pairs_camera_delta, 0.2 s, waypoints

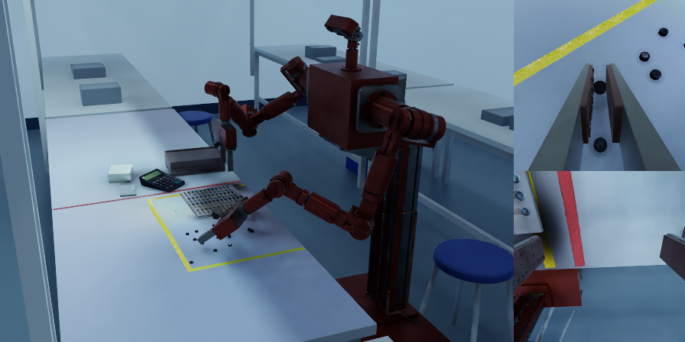R -122 -29 2317, 2 93 37, -32 -35 88, 94. L -166 209 1766, -74 52 42, 29 -32 90, 9. Camera 839, 0 -94 -34

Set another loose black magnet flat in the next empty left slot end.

R: position x=+0 y=+0 z=+0 rotation rx=+0.0 ry=+0.0 rz=-0.1 | L: position x=+0 y=-1 z=+0 rotation rx=+0.1 ry=+0.0 rz=+0.0 grip=-8
